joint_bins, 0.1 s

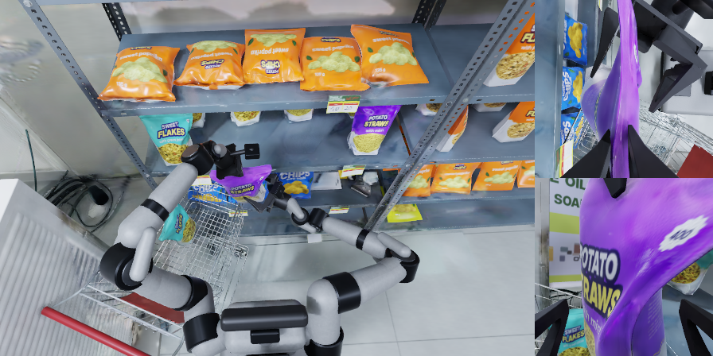R joints -54 60 -69 -119 51 -26 -6, 444 20 181, 46 88 11, 86 -47 18, 89. L joints 6 153 64 -108 97 30 -71, 445 55 271, 5 -40 -91, -100 -5 -4, 10. Camera -93 -9 1124, 52 -2 -86, -6 -100 -1

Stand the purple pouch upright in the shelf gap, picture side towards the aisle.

128 126 128 129 128 129 129 253 128 128 128 128 128 128 128 0
